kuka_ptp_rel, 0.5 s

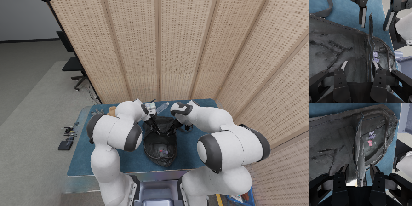R joints 17 -8 -9 -151 40 125 40, 347 -95 167, -24 51 -82, -91 17 37, 40. L joints -61 13 44 -136 -55 115 62, 373 -1 137, -38 -54 -75, -91 5 42, 44. Camera -114 -11 1091, 64 3 -77, 1 -100 -3

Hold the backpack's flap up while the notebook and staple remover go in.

R: PTP_REL {A1 0.82, A2 1.36, A3 0.65, A4 -0.53, A5 1.95, A6 1.84, A7 -1.01}
R: GRIP(40.1)
L: GRIP(43.7)
